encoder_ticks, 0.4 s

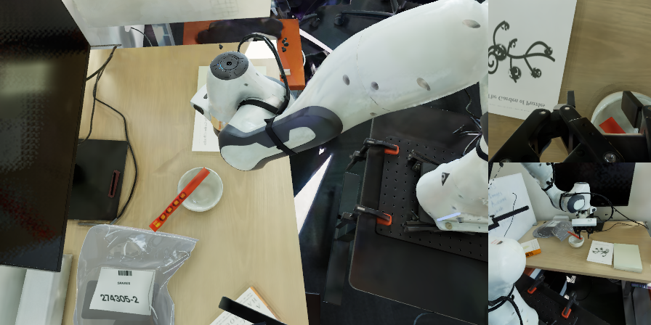R joints 31 29 -28 -121 27 147 -42, 586 29 143, 4 2 -100, -41 91 0, 54. Camera 451 376 950, 10 -37 -93, -97 -25 0
2405,2375,1725,675,2350,3721,1571,54

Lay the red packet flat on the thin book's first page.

2394,2440,1770,811,2299,3648,1453,54
